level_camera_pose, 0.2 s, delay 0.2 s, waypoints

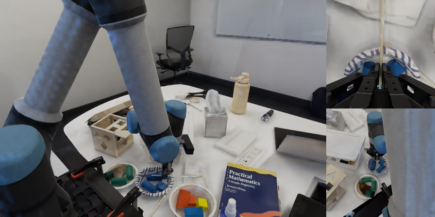R -10 588 612, -15 99 -2, 15 0 -99, 4. Camera 641, -1 44 90, 100 3 0
R498647403485599498515500401004

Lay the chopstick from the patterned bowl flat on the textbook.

R493644402485599498513500401000
